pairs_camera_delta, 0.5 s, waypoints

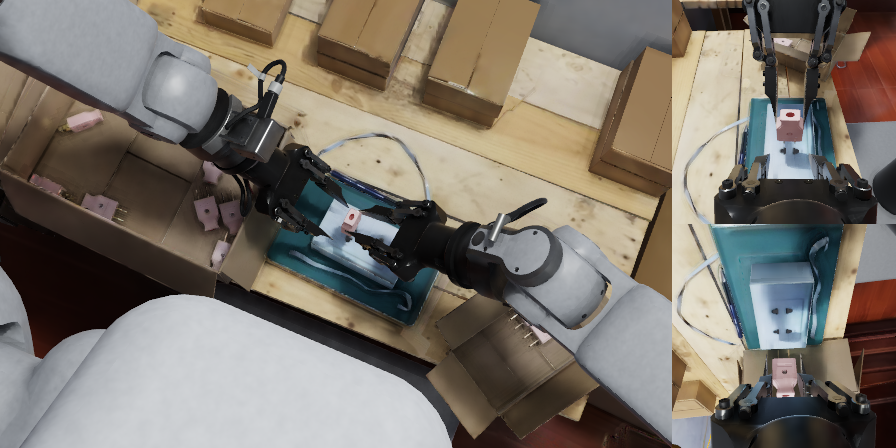R 26 -1 1153, -63 -19 75, -49 85 -20, 26. L -2 -6 1193, 57 44 69, -44 88 -19, 43. Camera 1256, 0 -19 -98

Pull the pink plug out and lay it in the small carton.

R: position x=+2 y=+5 z=+15 rotation rx=+1.3 ry=+0.5 rz=-1.6 grip=-26 | L: position x=+7 y=+5 z=+14 rotation rx=-1.1 ry=+4.7 rz=+0.2 grip=+1
